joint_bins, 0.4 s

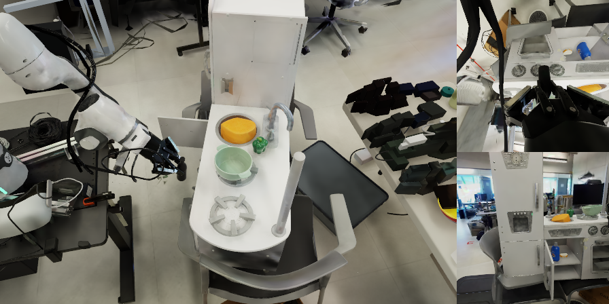R joints 1 22 -13 -138 4 199 3, 632 -146 301, 63 -20 -75, 30 95 0, 30. Camera 677 -799 1190, 10 61 -78, 99 -16 1

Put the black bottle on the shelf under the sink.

140 145 129 132 140 133 130 1
